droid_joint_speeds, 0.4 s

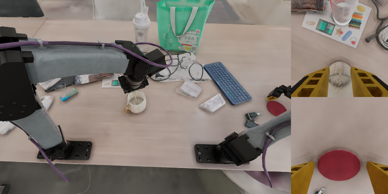R joints -57 123 90 -57 0 -12, 218 -652 18, 1 -1 -100, -71 -70 0, 92. L joints -56 106 80 -61 -25 -79, 258 57 99, 39 19 -90, 42 -91 -1, 34. Camera -70 -8 566, 50 1 -86, 2 -100 1

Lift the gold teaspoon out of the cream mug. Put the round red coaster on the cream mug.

[0.00, 0.00, 0.00, 0.01, 0.00, 0.01, 0.00, 0.00, 0.00, -0.01, 0.00, -0.01, 0.00, 1.00]
